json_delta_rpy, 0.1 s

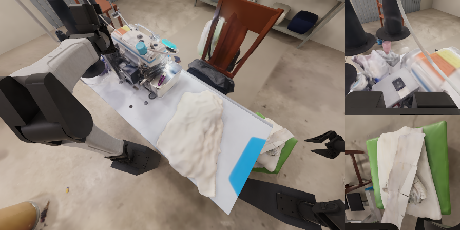R 344 -617 -104, 35 14 -92, -59 -73 -34, 74. L 444 612 225, 74 51 -44, 56 -83 -2, 9. Camera 33 181 586, 38 10 -92, 26 -96 0

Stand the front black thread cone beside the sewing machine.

{"left": {"position": {"x": -18.1, "y": -2.2, "z": 5.8}, "rotation": {"roll": -0.1, "pitch": -0.2, "yaw": 0.3}, "grip": 0.70}}
